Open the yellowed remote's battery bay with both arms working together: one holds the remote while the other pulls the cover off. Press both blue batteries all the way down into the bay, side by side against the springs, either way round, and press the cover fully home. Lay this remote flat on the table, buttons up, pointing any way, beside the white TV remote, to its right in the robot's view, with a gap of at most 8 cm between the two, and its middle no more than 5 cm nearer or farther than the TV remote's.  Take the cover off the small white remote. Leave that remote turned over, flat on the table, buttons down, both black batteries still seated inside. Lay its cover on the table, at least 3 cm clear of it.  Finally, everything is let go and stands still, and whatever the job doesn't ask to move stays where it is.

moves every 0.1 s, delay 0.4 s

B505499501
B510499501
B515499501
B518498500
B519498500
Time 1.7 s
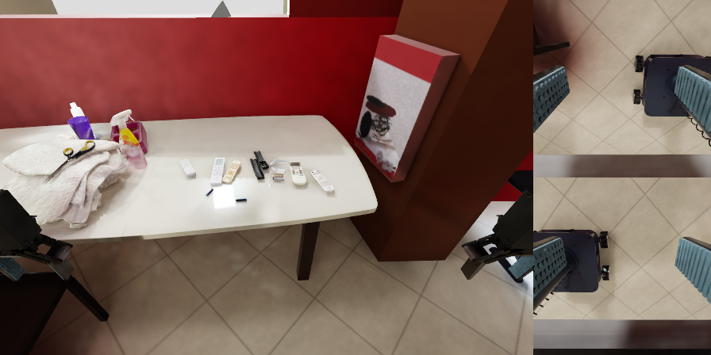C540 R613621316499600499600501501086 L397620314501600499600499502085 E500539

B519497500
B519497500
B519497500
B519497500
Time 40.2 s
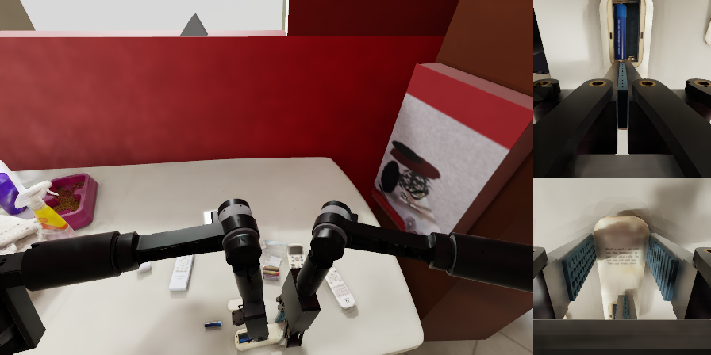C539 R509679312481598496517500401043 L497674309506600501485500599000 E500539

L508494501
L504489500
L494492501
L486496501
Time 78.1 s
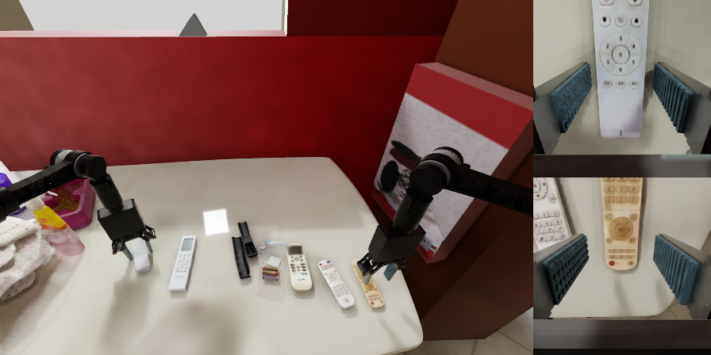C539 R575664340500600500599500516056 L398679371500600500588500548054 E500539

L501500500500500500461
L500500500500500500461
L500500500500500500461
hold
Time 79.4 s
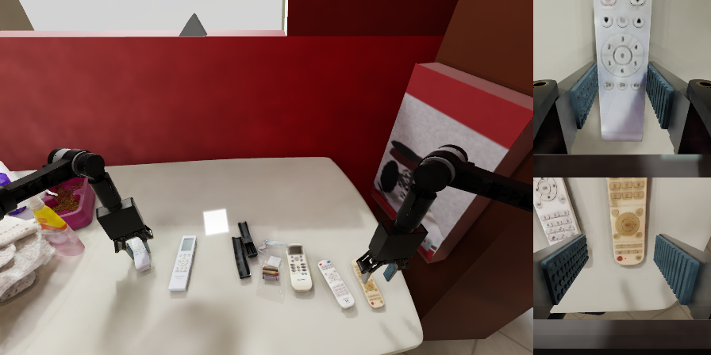C539 R571658338491600497600509502059 L398673371502600500587498549040 E500539

R468445492485530523500 L549461481496488475490
R468445492483528522500 L548461480495489475490
R468445492480527522500 L548460480494489476490
R468445492479526523500 L548460480493489476490
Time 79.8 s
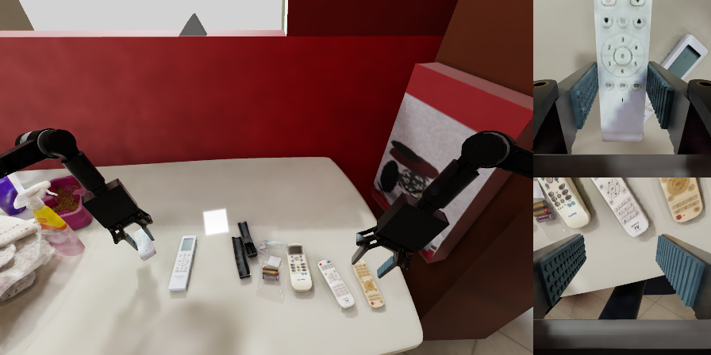C539 R558636334457590495581536454060 L414654365530595498576477561040 E500539

R465451493477524524500 L547461480492490475490
R462456493475523524500 L547462480491491474490
R458471496475518522500 L548463481489492473490
R455484499476514520500 L548465481487492472490
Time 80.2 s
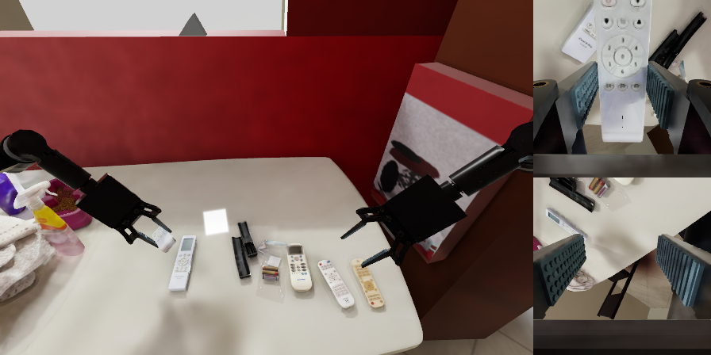C539 R543612331428569496540538417060 L435637356562578498553460575040 E500539

R463493499481510515500 L548467480485493471490
R474496498487506510500 L547468480485495470490
R487498499493503505500 L547468480484496469490
R496500499 L548469479483498469490
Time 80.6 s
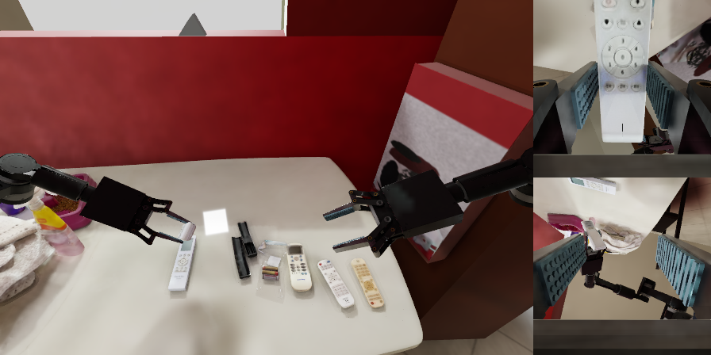C539 R526599330409541500505512401060 L456621348588547497526457587040 E500539

L548469479483500469490
L548468480483502469490
L544471481485503471490
L540473482486503474490
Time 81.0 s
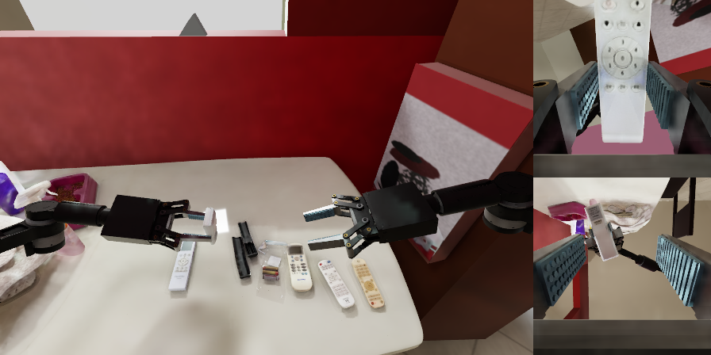C539 R519598329405533501499500400060 L475608340600504497504472596039 E500539

L529480487489502481490
L521486491493502487490
L510493496497501493490
L503498498
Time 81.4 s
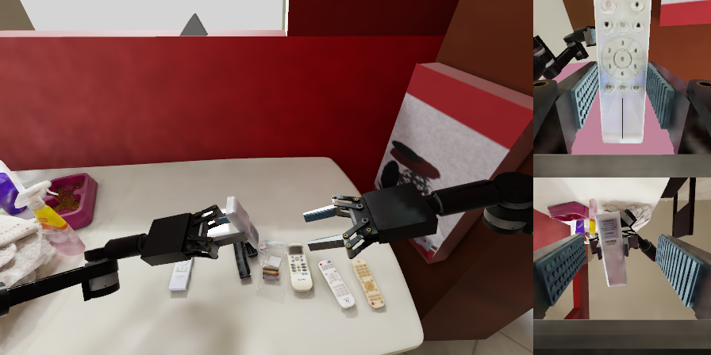C539 R519598329405533501499500400060 L494595331593462498500494600039 E500539

hold
hold
hold
hold
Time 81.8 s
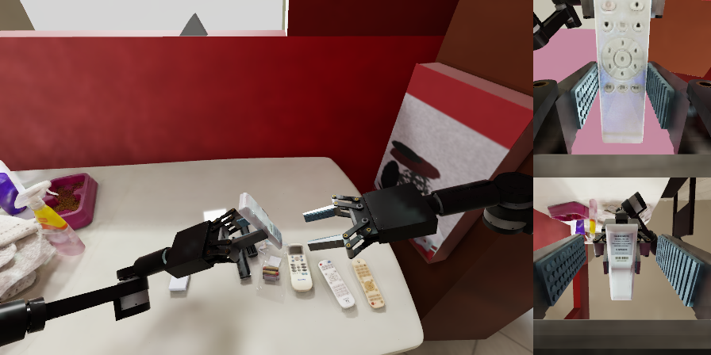C539 R519598329405533501499500400060 L499592329587451499501500600039 E500539

R481503500
R463505500
R464506498
R473507498
R483506499
R489504499
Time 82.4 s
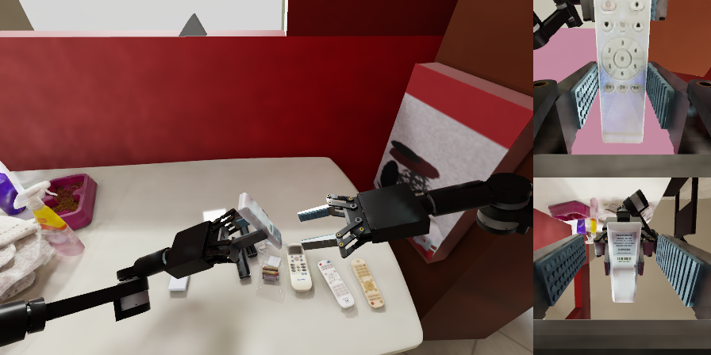C539 R512599329405532501499500400060 L499592329587451499501500600039 E500539

R494502500
R497500500
R499500500501500500460
R500500500501500500460
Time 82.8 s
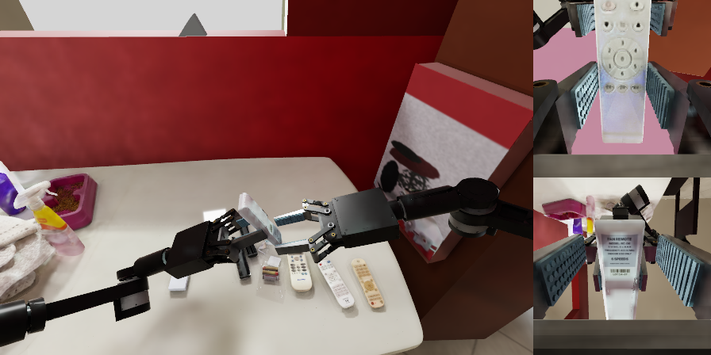C539 R504601329405532501499500400060 L499592329587451499501500600039 E500539

R500500500500500500460
R500500500500500500461
R500500500500500500461
R500500500500500500461
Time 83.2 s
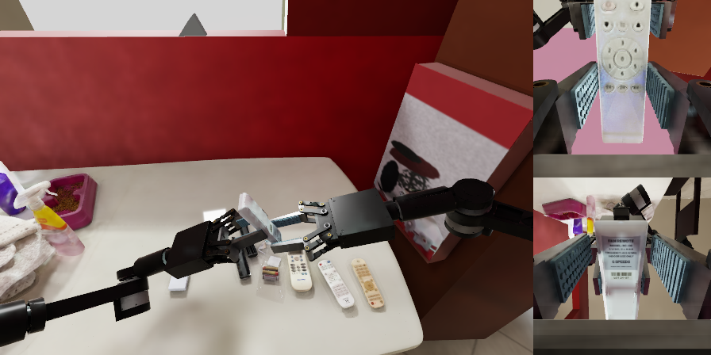C539 R503601329405532501499500400039 L499592329587451499501500600039 E500539

hold
hold
hold
hold
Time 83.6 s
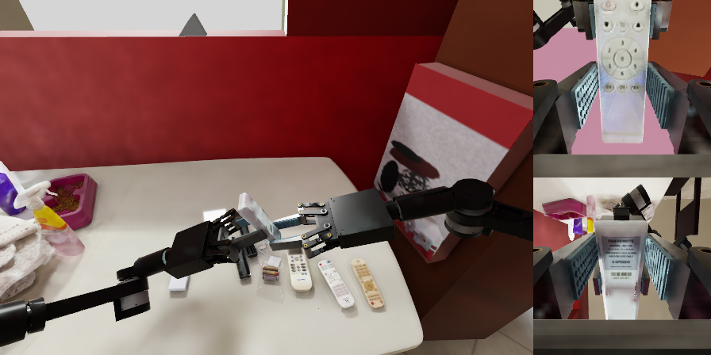C539 R503601329405532501499500400039 L499592329587451499501500600039 E500539

L500500500500500500517
L500500500500500500517
L500499500500500500517
L500500500500500500509
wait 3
R516497499500500499490 L485508500500500501500
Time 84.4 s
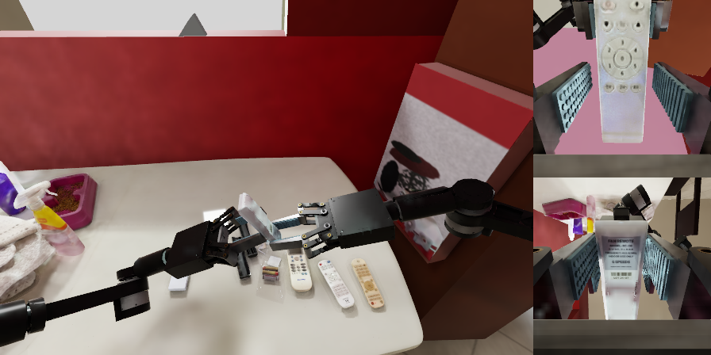C539 R503601329405532501499500400039 L499592329587451499501500600054 E500539

R533493499500500498490 L469518500
R525521495501499487490 L465524497499500513500
R511550490503498477490 L467525492498501524500
R501564485504496472490 L468523491498500531500
R498568485504495471490 L471523491498499533500
R496568484504494471490 L471523491499499534500
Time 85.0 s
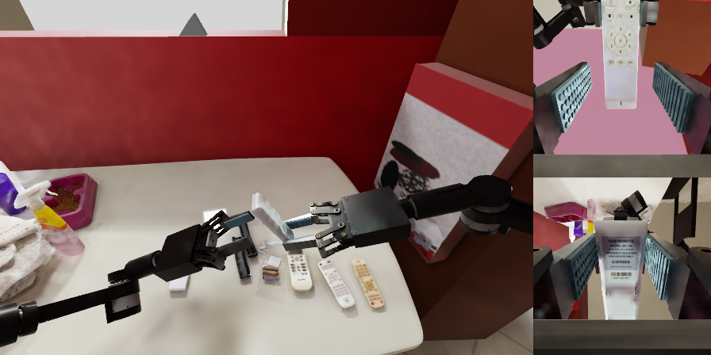C539 R512604329408540502498500400039 L490598329591458499502501600054 E500539

R497568484504494471490 L471523490499500534500
R496568484504494471490 L473523491500499533500
R496568484503493471490 L475524491500499533500
R496564484502494474490 L486530491500499534500
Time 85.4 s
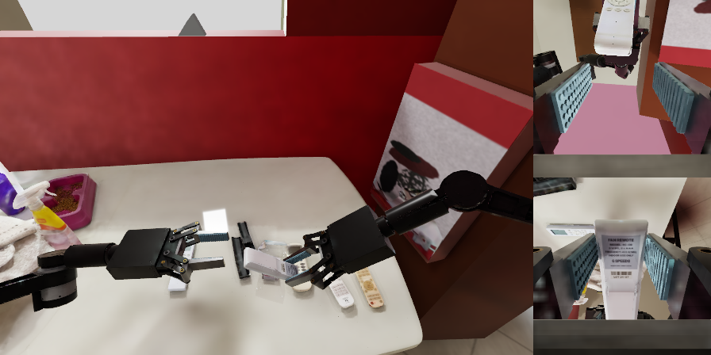C539 R511633321433574498505502400039 L478608324600504499501507600054 E500539

R495560485501495477490 L495535491500500534500
R495548490500496487490 L508539490500500533500
R496538494500498496490 L516544490501500533500
R499521497 L521545488501501533479
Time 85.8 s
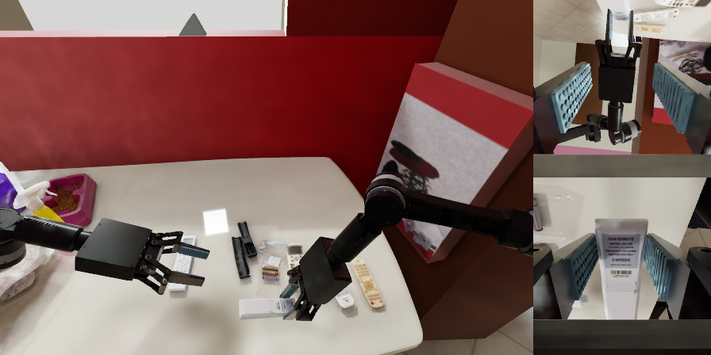C539 R511661316469595497513502401039 L468619319586551499495510599054 E500539

R500506498 L522546488501501534479
L523546488501501533485
L523545487500501533500
L520540488500501527500
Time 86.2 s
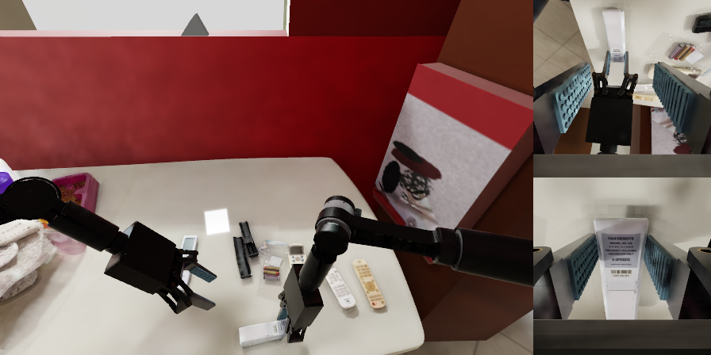C539 R511678313482598497516500401039 L474638314552585499488509599049 E500539

L518535488500501520500
L509528493500500511500
L505521496500501503500
L501511499
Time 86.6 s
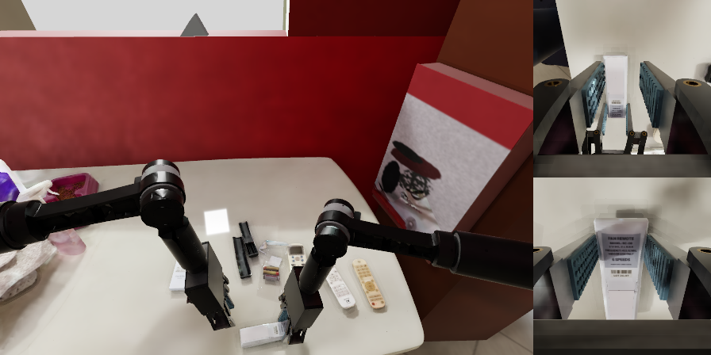C539 R511678313482598497516500401039 L482656310508600500485502599031 E500539

L500503500
hold
hold
R500501500
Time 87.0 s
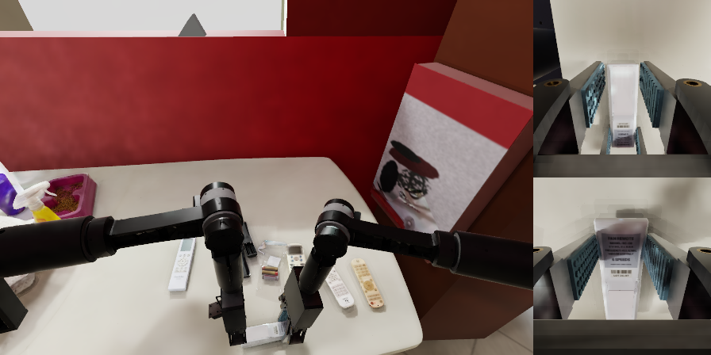C539 R511678313482598497516500401039 L483665308499600499484500599031 E500539

R500502500
R500502500
R500502500
R500502500
R500502500
R500503501
R500503501
R500500500
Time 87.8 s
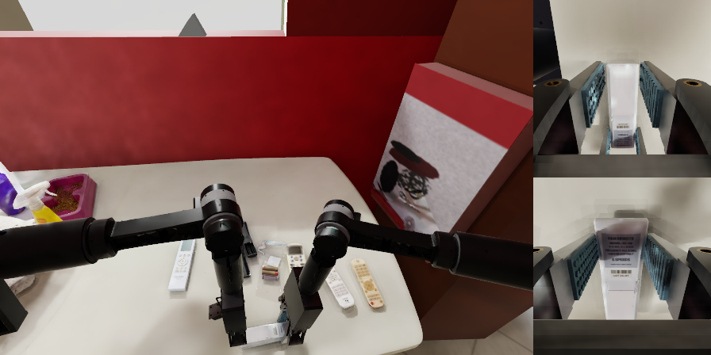C539 R511678313481598497516500401039 L483665308499600499484500599031 E500539

R500500500
hold
hold
L502513501500499501500
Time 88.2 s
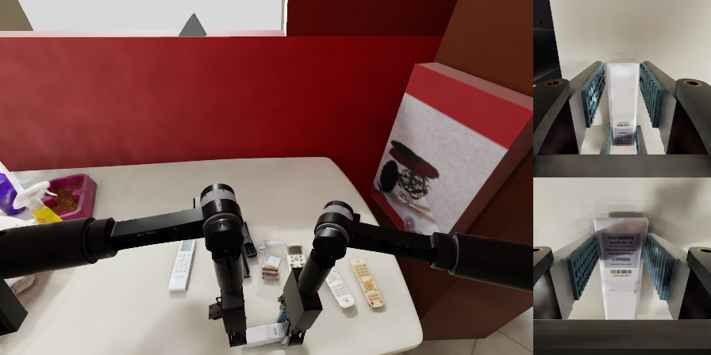C539 R511679313481598497516500401039 L483665308499600499484500599031 E500539

L504526501
L504523500
L502514500
L501506500
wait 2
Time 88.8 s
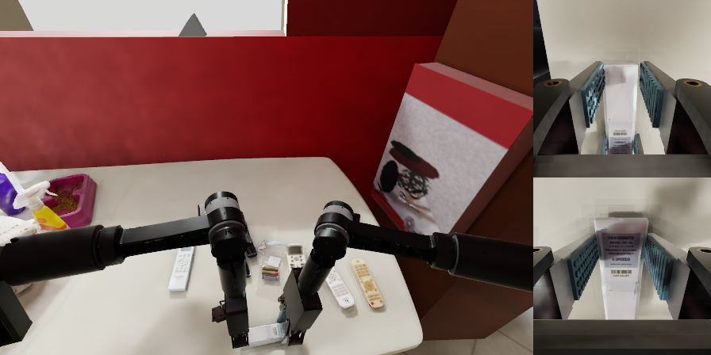C539 R511679313481598497516500401039 L484673309498600499483500599031 E500539

hold
L500501500
L500502500
L500502500
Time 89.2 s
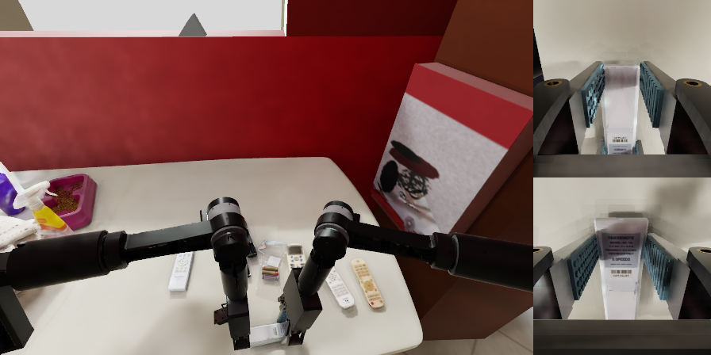C539 R511679313481598497516500401039 L484674309498600500483500599031 E500539

L500502500
L500502500
L500502500
L500502500
hold
L500502500
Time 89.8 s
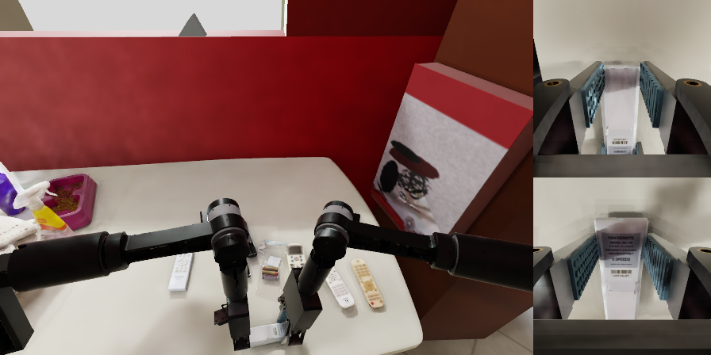C539 R511679313481598497516500401039 L484675309498600500483500599031 E500539

L500502500
L500500500
L500500500
hold
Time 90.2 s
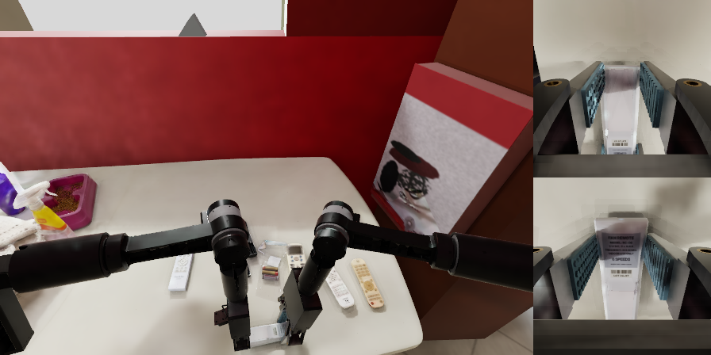C539 R511679313481598497516500401039 L485676309498600500483500599031 E500539

hold
L500500500500500500486
L500500500500500500486
L500500500500500500489
L500500501500500500493
L500500501500500500493
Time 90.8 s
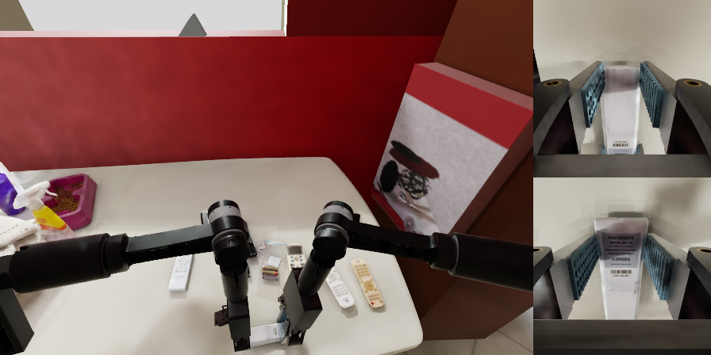C539 R511679313481598497516500401039 L485676309498600499484500599029 E500539

L500500500500500500493
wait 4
L500496501
L500492501
L500484500
L500479500500499500495
L500486500500500500495
L500496501500500500495
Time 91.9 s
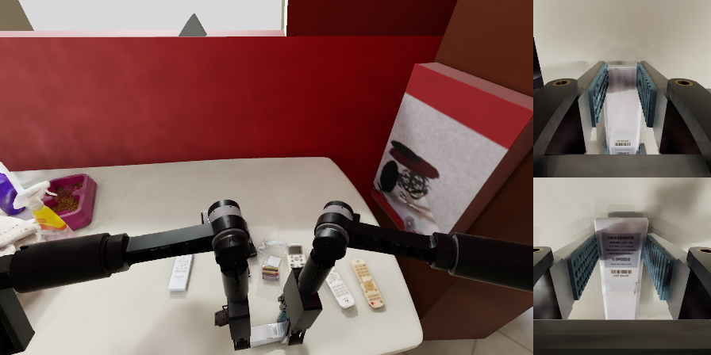C539 R510679313481598497516500401039 L485674309498600499484501599024 E500539

L500500500500500500505
hold
hold
R500500500500500500518 L494492512
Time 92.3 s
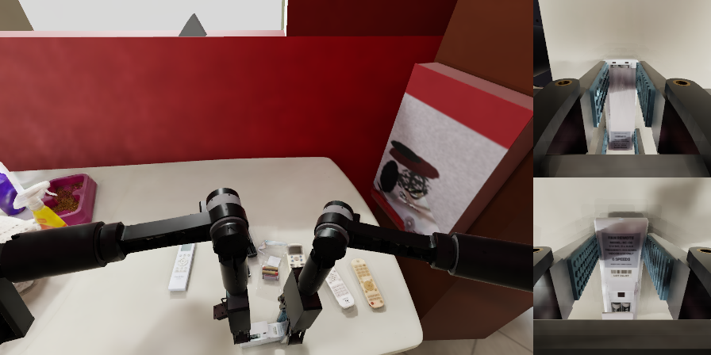C539 R510679313481598497516500401039 L485669310498600500483500599024 E500539

R500500500500500500518 L488484524500500501500
R500500500500500500517 L479489541500500503500
R500500500500500500508 L473497552500500504500
R503484501 L477517544500499503500
R506468501 L484535531
R506452505 L492535515
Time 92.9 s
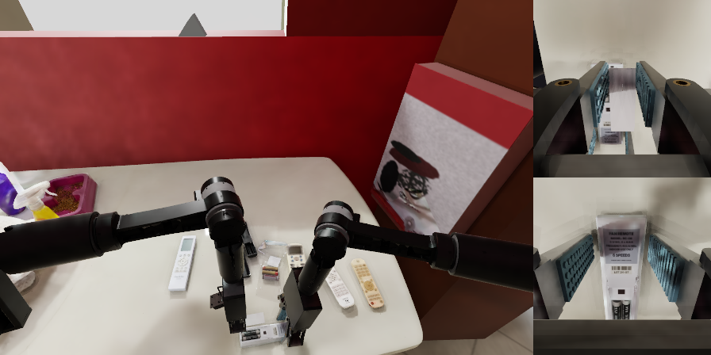C539 R510679313481598497516500401054 L480665319496600499485500599024 E500539

R505443508 L497527505
R503456508 L499514501
R502472505 L500504499
R501487502
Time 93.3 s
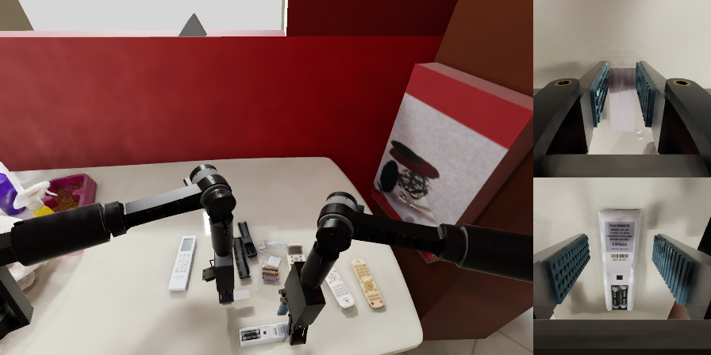C539 R512667314481598497517500401054 L472675334493600499483500599024 E500539

R500496501
hold
hold
L500500500500500501519
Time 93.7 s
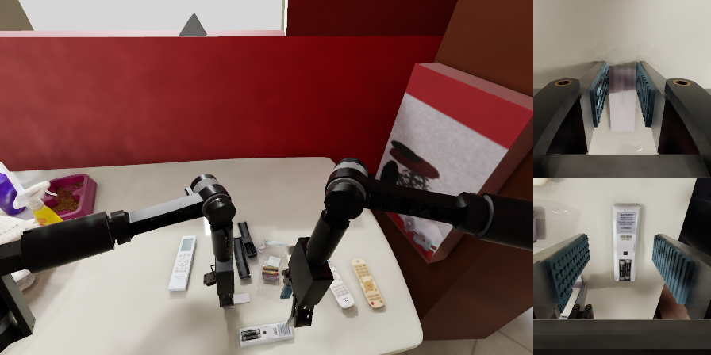C539 R512654316481598497516501401054 L472679333493600499484500599024 E500539

L500500500500500501519
L500500500500500500515
hold
hold
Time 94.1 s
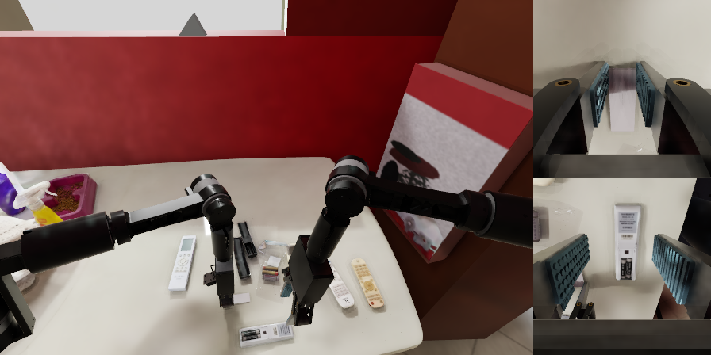C539 R512654316481598497516500401054 L473679333493600499484500599026 E500539

hold
hold
L500483500
L500467500
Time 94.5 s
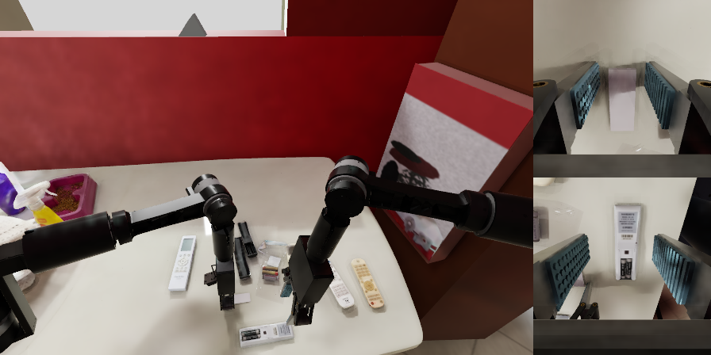C539 R512654316481598497516500401054 L473679333493600499484500599040 E500539

L500453501
L500444501
L500456501
L500472501
L500488500
L500497500
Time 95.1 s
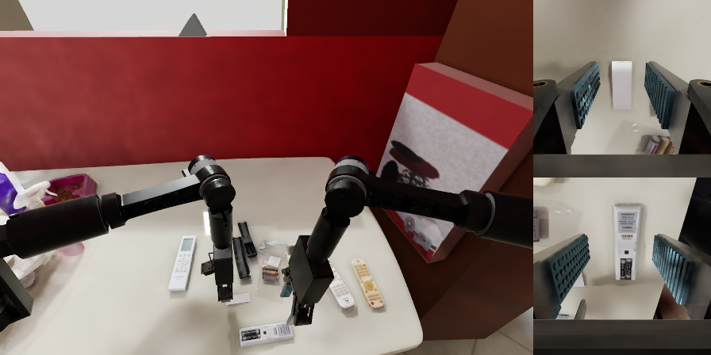C539 R512654316481598497516500401054 L473661334493600499484500599040 E500539

hold
hold
hold
hold
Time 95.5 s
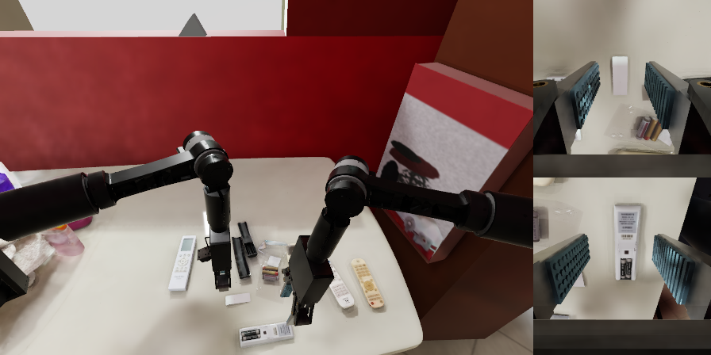C539 R512654316481598497516500401054 L473654334493600500484499599040 E500539

hold
hold
hold
hold
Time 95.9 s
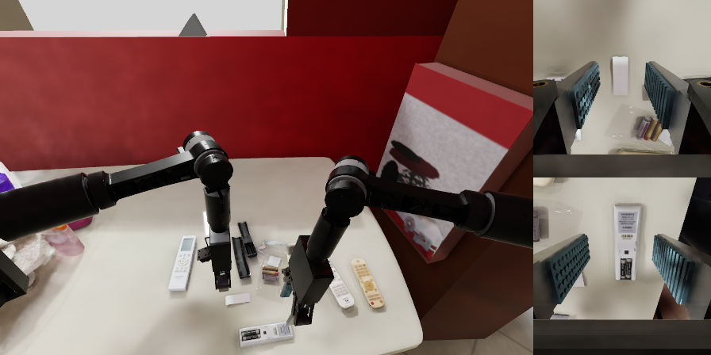C539 R512654316481598497516500401054 L473654334493600500484499599040 E500539

hold
hold
hold
hold
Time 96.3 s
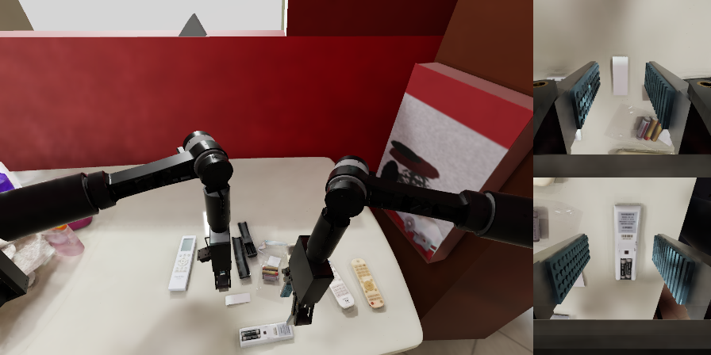C539 R512654316481598497516500401054 L473654334493600500484499599040 E500539

hold
hold
hold
hold
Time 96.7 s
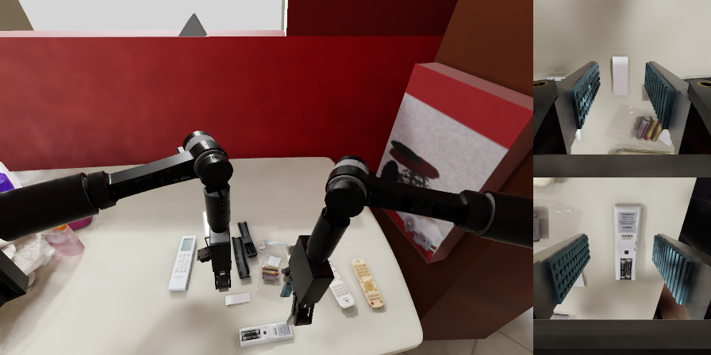C539 R512654316481598497516500401054 L473654334493600500484499599040 E500539

done
